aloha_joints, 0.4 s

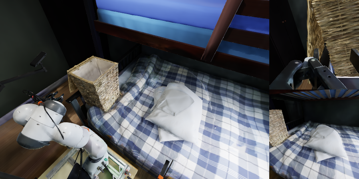R joints -2 -17 101 -136 -84 112 -28, 144 544 430, 95 31 -7, 28 -92 -25, 55. Camera -107 -417 1258, 58 38 -72, 56 -83 0
[-0.034, -0.299, 1.760, -2.366, -1.463, 1.951, -0.492, 0.62]

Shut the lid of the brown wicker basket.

[-0.452, -0.577, 2.029, -2.153, -1.365, 2.138, -0.462, 0.60]
